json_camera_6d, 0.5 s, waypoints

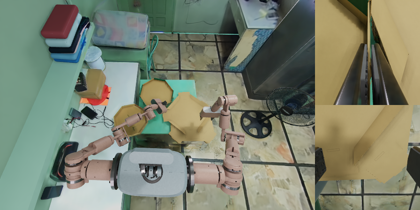R 406 112 1223, 1 43 90, 100 2 -2, 82. L 86 -1 1425, 52 -8 85, 56 78 -27, 3. Camera 1345, 0 -43 -90
{"right": {"position": [0.406, 0.112, 1.223], "rotation": [0.031, -0.905, 0.425, 0.999, 0.023, -0.024], "gripper": 0.082}, "left": {"position": [0.086, -0.001, 1.425], "rotation": [0.643, -0.616, -0.455, 0.558, 0.784, -0.273], "gripper": 0.003}}

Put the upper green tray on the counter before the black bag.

{"right": {"position": [0.406, 0.110, 1.222], "rotation": [0.031, -0.905, 0.425, 0.999, 0.023, -0.023], "gripper": 0.082}, "left": {"position": [0.082, -0.007, 1.392], "rotation": [0.649, -0.609, -0.456, 0.554, 0.789, -0.264], "gripper": 0.000}}
